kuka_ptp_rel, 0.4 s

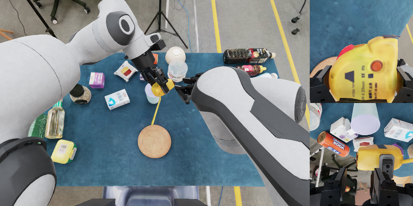R joints 15 -23 -7 -152 62 154 46, 493 -151 307, 50 50 -71, -70 71 0, 33. L joints -15 28 -4 -92 -36 95 -6, 512 -76 236, -51 -48 -72, -51 -50 70, 67. Camera 215 -55 825, 38 0 -93, 0 -100 0

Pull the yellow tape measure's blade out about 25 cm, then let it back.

R: PTP_REL {A1 0.31, A2 0.07, A3 -0.23, A4 -0.02, A5 -0.01, A6 0.15, A7 -0.01}
L: PTP_REL {A1 -0.26, A2 -0.26, A3 0.22, A4 -0.29, A5 0.01, A6 0.15, A7 0.02}
L: GRIP(27.0)
